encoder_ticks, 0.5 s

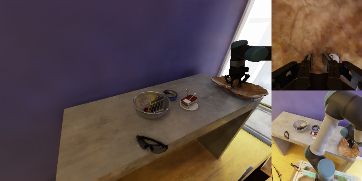R joints -214 -64 126 -147 -107 -153, 408 -195 33, -23 -19 -95, 83 48 -29, 24. Camera 120 759 452, 75 -39 -54, -47 -88 -2
-383,1316,3482,380,836,305,24

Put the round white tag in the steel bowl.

-394,1302,3488,365,882,286,24
